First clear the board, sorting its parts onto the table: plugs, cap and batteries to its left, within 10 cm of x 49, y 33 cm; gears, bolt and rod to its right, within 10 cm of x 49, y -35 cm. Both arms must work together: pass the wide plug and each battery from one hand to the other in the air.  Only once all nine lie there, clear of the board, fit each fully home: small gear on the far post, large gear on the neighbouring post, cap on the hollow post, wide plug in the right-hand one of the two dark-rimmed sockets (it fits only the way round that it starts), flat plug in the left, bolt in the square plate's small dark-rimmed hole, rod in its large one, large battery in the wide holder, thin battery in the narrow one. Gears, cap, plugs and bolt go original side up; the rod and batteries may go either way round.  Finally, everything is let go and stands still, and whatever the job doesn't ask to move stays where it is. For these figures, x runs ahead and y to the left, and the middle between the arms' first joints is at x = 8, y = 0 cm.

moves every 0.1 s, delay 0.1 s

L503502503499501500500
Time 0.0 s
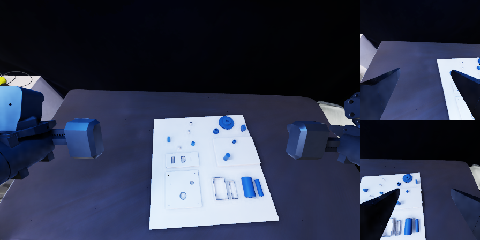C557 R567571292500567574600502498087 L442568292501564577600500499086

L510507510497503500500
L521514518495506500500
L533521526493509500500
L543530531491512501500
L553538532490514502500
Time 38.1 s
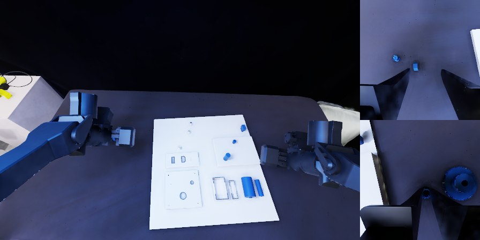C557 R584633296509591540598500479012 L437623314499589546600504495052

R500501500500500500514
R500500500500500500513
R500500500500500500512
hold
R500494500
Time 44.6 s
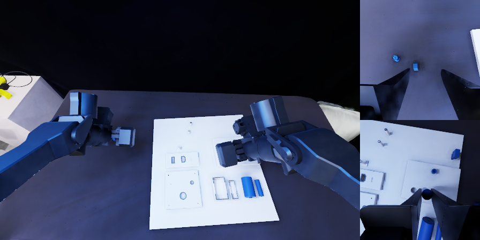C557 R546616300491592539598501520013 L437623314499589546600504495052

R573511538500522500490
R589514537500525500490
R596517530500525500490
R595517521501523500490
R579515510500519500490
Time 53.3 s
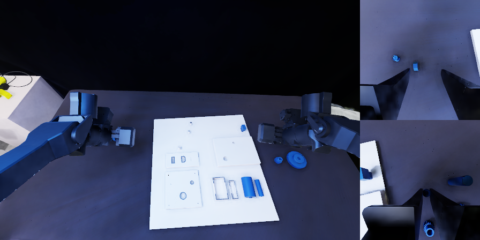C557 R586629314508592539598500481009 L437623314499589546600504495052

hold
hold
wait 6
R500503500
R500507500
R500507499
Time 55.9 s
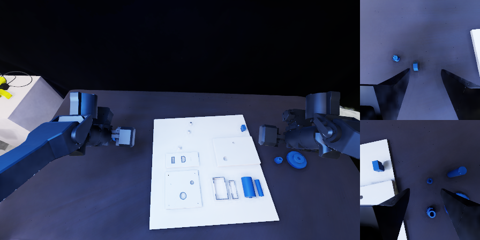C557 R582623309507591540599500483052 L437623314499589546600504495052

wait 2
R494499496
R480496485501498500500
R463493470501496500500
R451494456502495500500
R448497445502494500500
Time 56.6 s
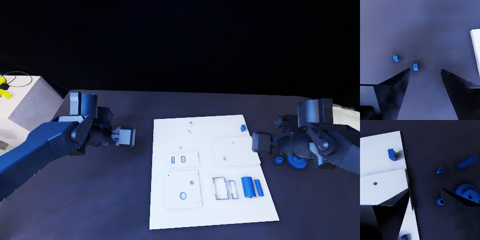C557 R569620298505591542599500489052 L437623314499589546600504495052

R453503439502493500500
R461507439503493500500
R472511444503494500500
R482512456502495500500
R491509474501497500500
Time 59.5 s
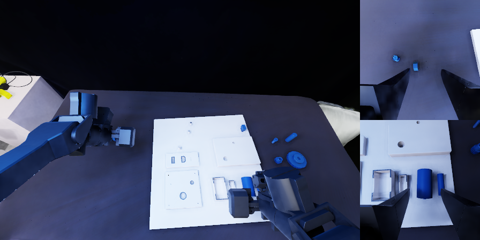C557 R550624268500588547600500501041 L437623314499589546600504495052

R500510500
R500514500
R500514500
R500513499
R500508500
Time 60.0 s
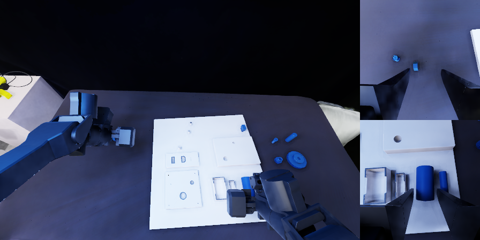C557 R551630268500588547600500500039 L437623314499589546600504495052

R500505500
R500502499500500500461
R500501499500500500461
R500501499500500500471
R500501500500500500472
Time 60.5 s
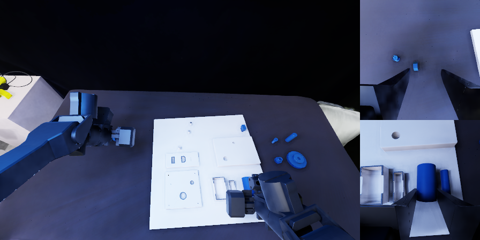C557 R551631268500588547600500500029 L437623314499589546600504495052

R500500500500500500472
hold
R500495500
R500490500
R489482505503493498490
R477477510507486495490
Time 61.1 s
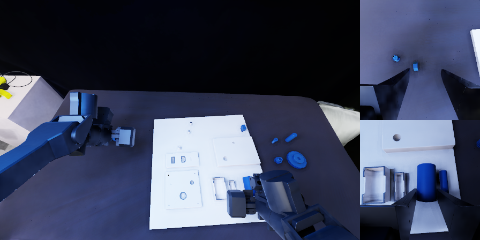C557 R550628269500588548600500502029 L437623314499589546600504495052

R482483508506489497490
R495494503502497499490
hold
hold
hold
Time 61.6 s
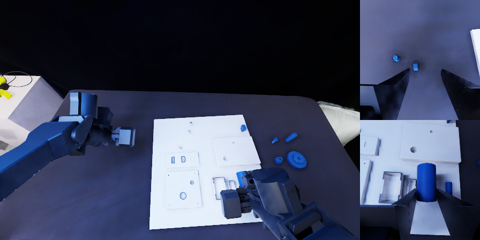C557 R545624271498586552599496511029 L437623314499589546600504495052

hold
R498499500501499500490
R496499502501496500490
R493499504502491499490
R489498507503487498490
R484497509504483497490
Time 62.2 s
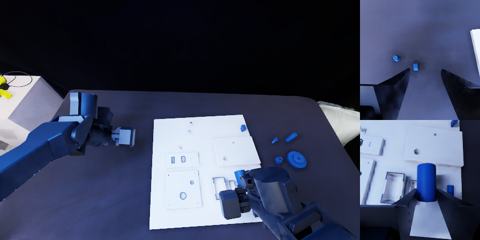C557 R543623272493584553598494521029 L437623314499589546600504495052

R481497510506480496490
R479495512508477496490
R477494512509475496490
R476493512510473495490
R475491513512472494490
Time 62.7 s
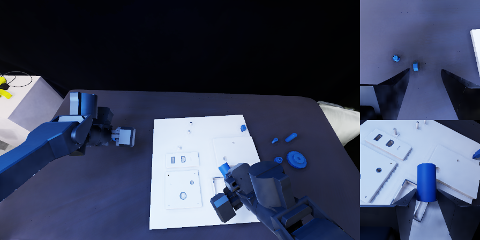C557 R532621278476578558581483556029 L437623314499589546600504495052

R474491512514472493490
R474490510516472493490
R474490509517472493490
R475489509517473493490
R477490507517475493490
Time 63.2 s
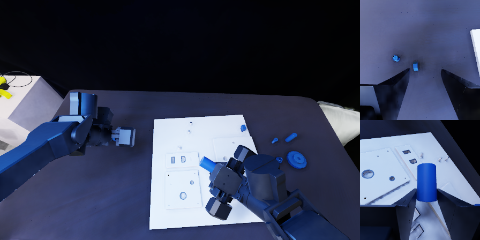C557 R520617283455567559542457580029 L437623314499589546600504495052

R478489506518477494490
R480490504517478494490
R483491503516481494490
R485491503514484495490
R488493502512488496490
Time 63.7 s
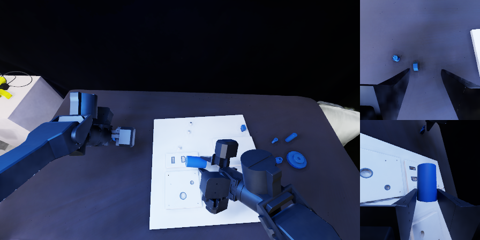C557 R510612286440556558509433574029 L437623314499589546600504495052

R492495501509491497490
R495497501505495499490
R498499500
hold
hold
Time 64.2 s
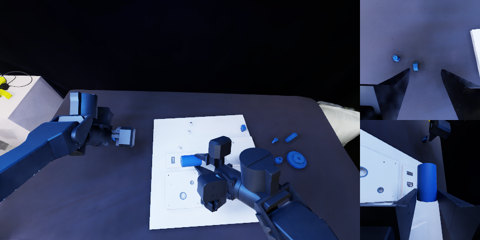C557 R508611286437553557501427569029 L437623314499589546600504495052

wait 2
L503500499501502501500
L510496499503507501500
L520495497504513502500
L529491496506520504500
L538489493509525505500
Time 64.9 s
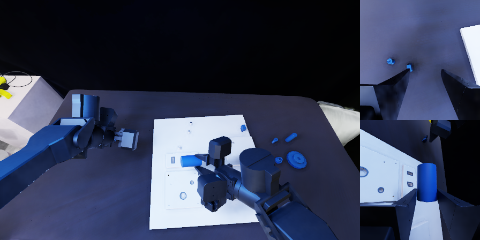C557 R508611286437553557501427569029 L444621313504586551598507480052

L544487489511530506500
L548486485513533507500
L550485481515536508500
L551485477517537509500
L551485472519537509500
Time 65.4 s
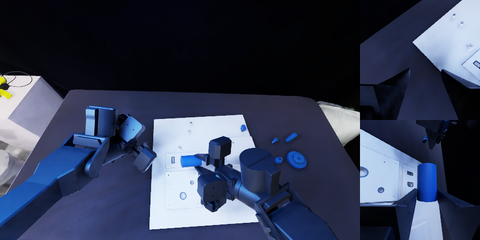C557 R508611286436553557501427569029 L468614305528575560569528433052

L548485469520536509500
L544486467520534508500
L539487467520531507500
L535489468520528506500
L528490470518524506500
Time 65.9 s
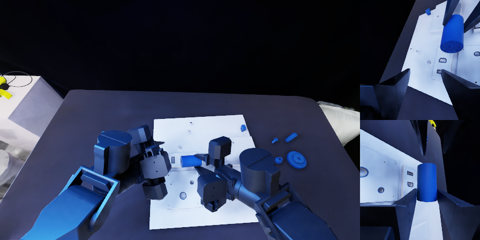C557 R508611286436553557501427569029 L489607289555559559519560423052

L522493474515520505500
L515494481512514503500
L509497489507508501500
L503499495502503500500
hold
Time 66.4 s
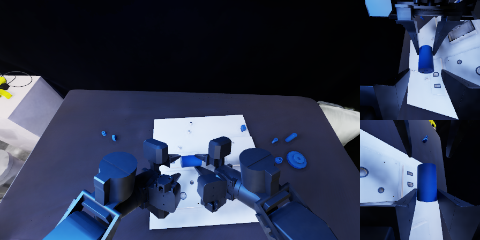C557 R508611286436553557501427569029 L497605281565552556500573432052

hold
hold
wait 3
L502502502
L504504503
L505504504
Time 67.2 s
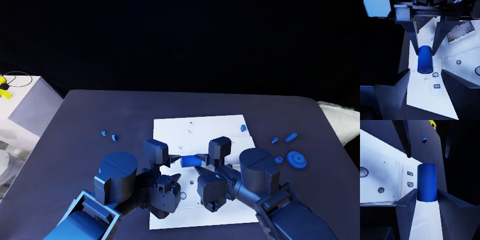C557 R508611286436553557501427569029 L497606281565552555499573432052

L505502504
L504502504
L503502504
L503501503
L503501503
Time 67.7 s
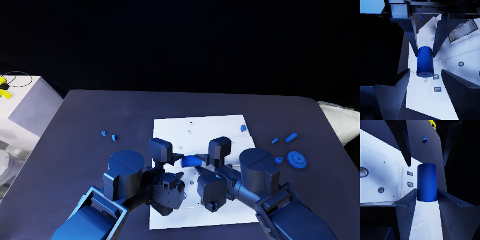C557 R508611286436553557501427569029 L499607283565552555499573432052

L503501503
L503502504
L503502503
L503501503
L502501504
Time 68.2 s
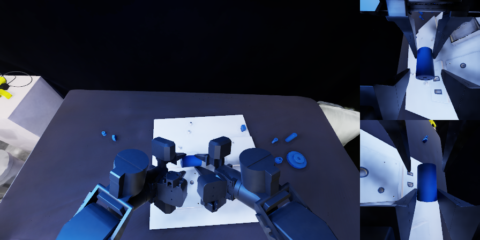C557 R508611286436553557501427569029 L500609284565552555499573432052

L503501504
L503501504
L502501503
L502501502
L501499501500500500460
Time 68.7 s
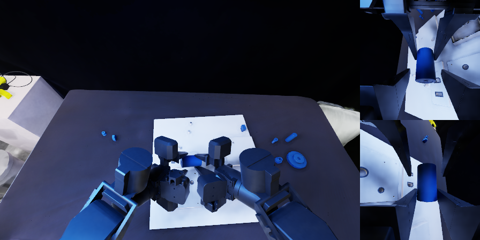C557 R508611286436553557501427569029 L502610285565552555499573432052

L500499501500500500460
L500499501500500500463
L500500500500500500472
L500499500500500500472
L500500500500500500472
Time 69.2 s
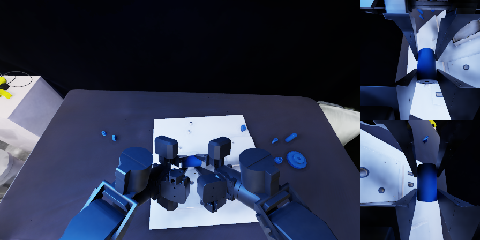C557 R508611286436553556501427569029 L502609285565552555499573432028

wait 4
R500499501500500500519
R500501500500500499519
R500500500500500500518
hold
hold
hold
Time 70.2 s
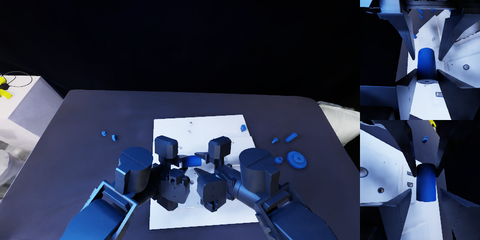C557 R508611286436553557501427569046 L502609285565552555499573432028

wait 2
R502497496
R503494493
R504493491
R503494491
R503496494
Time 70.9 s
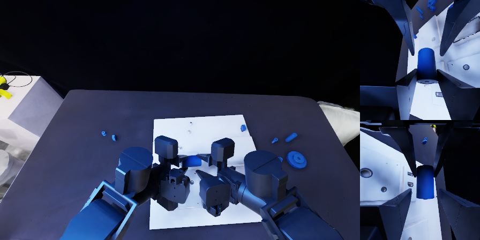C557 R509608283436552557501427568046 L502609285565552555499573432028

R505483490500500500487 L497490493
R508469484500500500487 L494480487
R505477489 L495485490
R501493496500500500506 L498494497
hold
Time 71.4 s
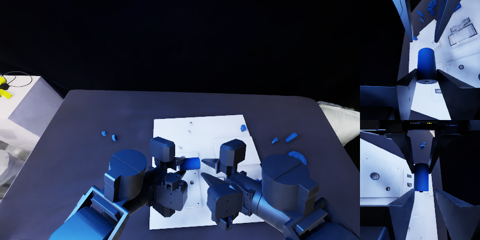C557 R511600279436552557501427568033 L500605282565553555499573432028

hold
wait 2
L498500503500498500490
L491503509497494498490
L481506517494488496490
L470510523492481494490
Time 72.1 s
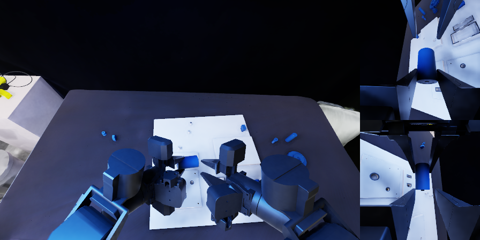C557 R511600279436552557501427568033 L497605285562553558507570429028

L460513528490475492490
L450516531488471490490
L442517531488467487490
L435519528489464486490
L429519525490462484490
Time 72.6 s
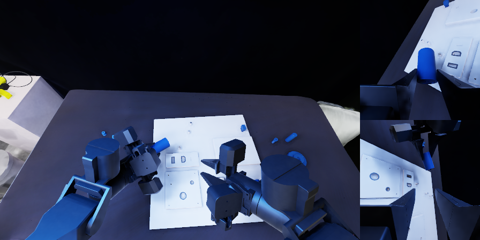C557 R511600279436552557501427568033 L471613299536556574556551434028

L424520520491461483490
L422520513492461482490
L422519507494461482490
L426519500496462482490
L431518495498464483490
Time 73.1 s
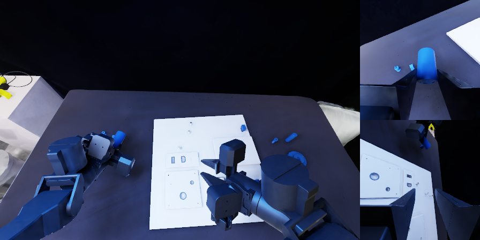C557 R511600279436552557501427568033 L433623305500560580596522484028

L438516491499468485490
L447514489501472488490
L457511488501477490490
L468509490501483492490
L481504494501490495490
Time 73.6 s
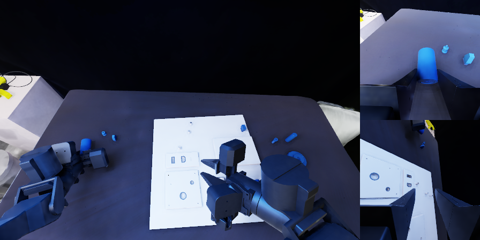C557 R511600279436552557501427568033 L408629300475562575595501530028

L493502497500496498490
hold
hold
hold
hold
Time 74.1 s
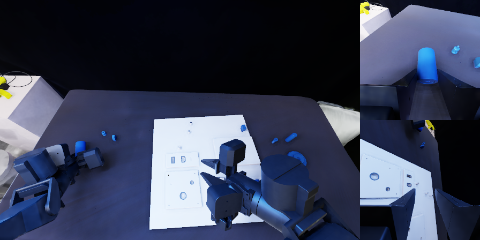C557 R511600279436552557501427568033 L406629299474562574594500533028

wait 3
L500505501
L500511501
L500510499
L500506499
L500504500
L501504499
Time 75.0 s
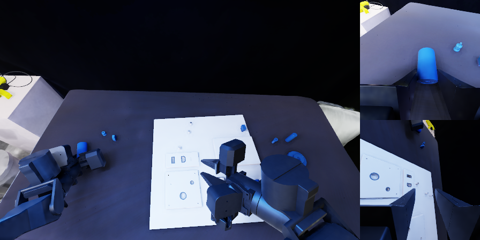C557 R511600279436552557501427568033 L406632300474561575594500533028

L501502499500500500514
L500501499500500500514
L501501499499500500514
hold
L500487499
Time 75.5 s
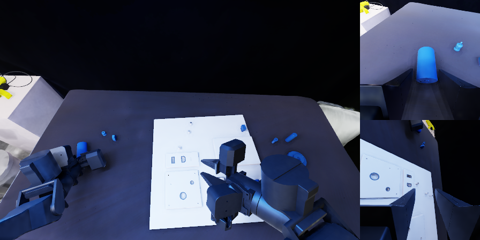C557 R511600279436552557501427568033 L406633299474562574594500533042

L500473500
L512469498502507504491
L524473496503513507491
L519486497501510505500
L507496499500503501500
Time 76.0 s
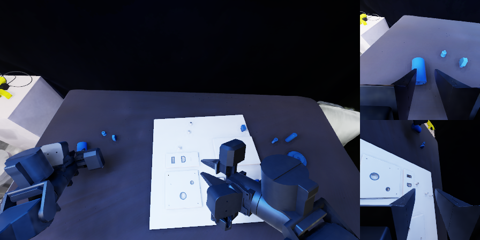C557 R511600279436552557501427568033 L412621299480558579598506521034

hold
hold
hold
hold
R502500500499501500500
R507504501496505501500
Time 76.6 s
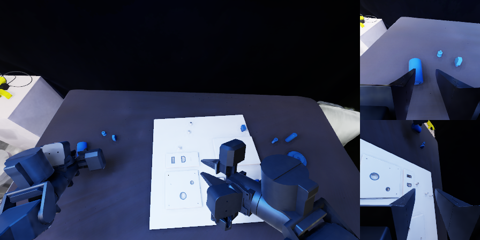C557 R511600279436553556501427569033 L412621298479559578597505522034

R512509503492510502500
R519514504488514504500
R525517504485519505500
R529520502482523506500
R533521502480526507500
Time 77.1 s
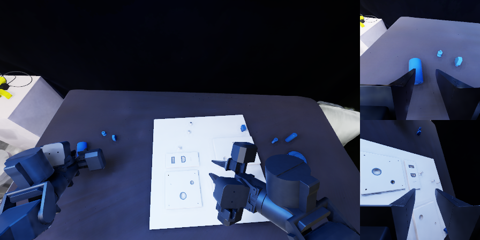C557 R521607280449561560526444579033 L412621298479559578597505522034

R537523500480529508500
R538525497480531509500
R539525494480533509500
R539524492481534509500
R538522489483533509500
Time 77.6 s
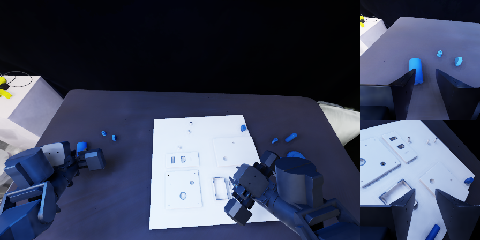C557 R540618278472576558573478564033 L412621298479559578597505522034

R536521487485533508500
R533518487487531507500
R529516486488528506500
R525513487490525505500
R520511488493521504500
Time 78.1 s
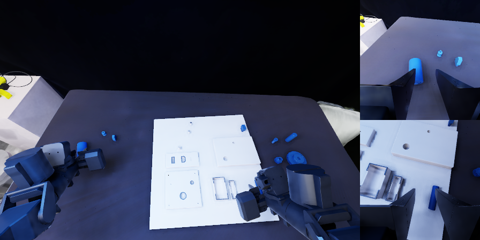C557 R556627271492586550598497521033 L412621298479559578597505522034

R515508491495515503500
R509505494497509502500
R503502497499504500500
hold
hold
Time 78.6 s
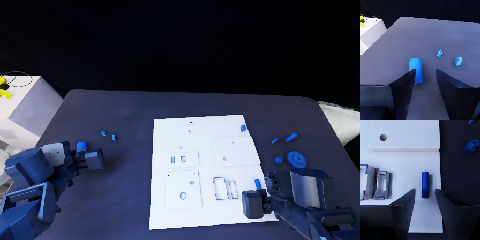C557 R560629269497588547600500506033 L412621298479559578597505522034

hold
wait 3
R500502500
R502504500
R501509500
R500512501
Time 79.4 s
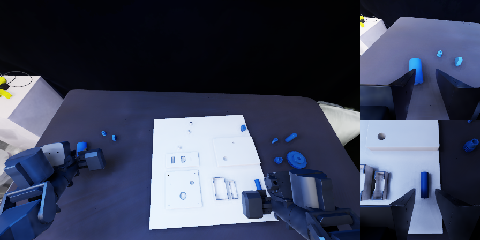C557 R561631269498588547600500505033 L412621298479559578597505522034

R500509501
R500504500
R500502500
R500502500500501500467
R500501500500501500467
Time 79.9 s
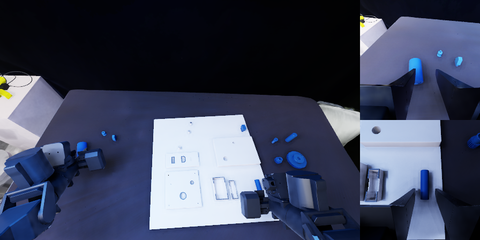C557 R560633269498588547600500506019 L412621298479559578597505522034

R500500500500500500481
R500500500500500500489
R500500500500500500489
R500500499500500500489
R500495500
R500490500
R488481505504493498490
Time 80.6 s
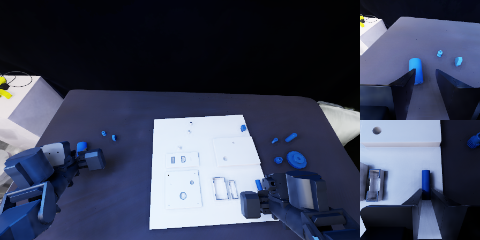C557 R560632269498588547600500505012 L412621298479559578597505522034

R477476508507487496490
R483484506505490497490
R495495502502497499490
hold
hold
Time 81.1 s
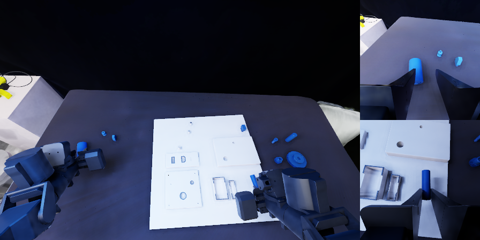C557 R555626271495585552598496517012 L412621298479559578597505522034

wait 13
R498499501500498500490
R494498504502494499490
R488497508504489498490
R483495512506483497490
R478493515507479496490
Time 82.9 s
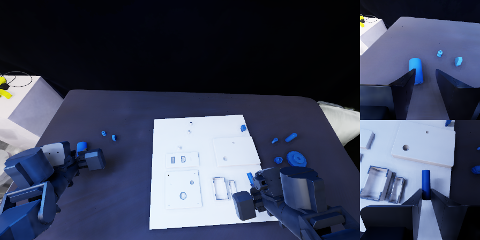C557 R551625274490583555595492529012 L412621298479559578597505522034

R473492517509475495490
R468490517512472494490
R466489517514470493490
R463488516515469492490
R462488515516469492490
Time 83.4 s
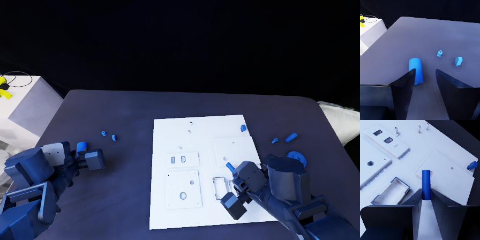C557 R536621282470574560569473567012 L412621298479559578597505522034

R462488513518469492490
R462488511519470492490
R462487508519472492490
R464487506519474492490
R468489503518476493490
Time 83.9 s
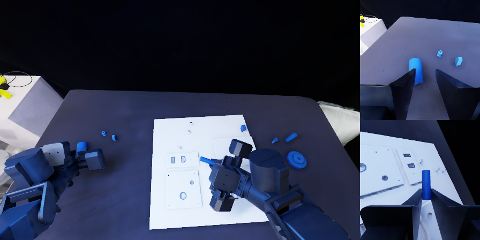C557 R517615287448561560525444579012 L412621298479559578597505522034

R473491502516480495490
R477492501514484496490
R483493500511489497490
R490496500506493498490
R496499500502497499490
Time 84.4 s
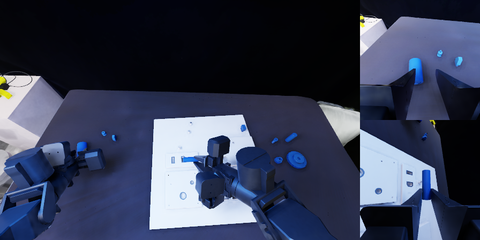C557 R507612288437552557501427568012 L412621298479559578597505522034

hold
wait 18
L503500500500502501500
L512497503500507503500
L525497506499513506500
L537494509499520510500
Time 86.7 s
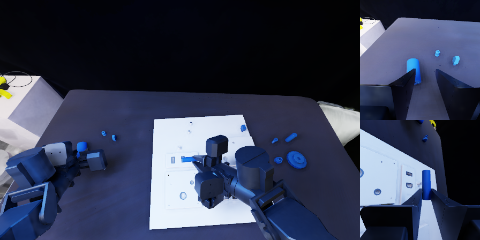C557 R507612288436552557501427568012 L417620299483558579599509514034

L548493509500526513500
L557492508501531515500
L565491504502534516500
L570490500503537517500
L573489494505538518500
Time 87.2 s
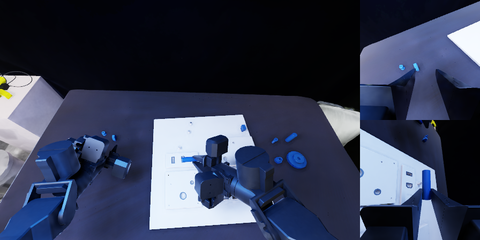C557 R507612288436552557501427568012 L446616302513557581586533462034

L574488488508539518500
L572488483509539518500
L568488478510537516500
L563489475511535514500
L556490473512532512500
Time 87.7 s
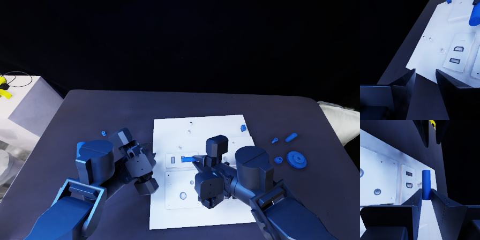C557 R507612288436552557501427568012 L481611294548554569534561428034

L547491474511528510500
L538493476509523508500
L527494482507517505500
L515496489505510503500
L505498496502504501500
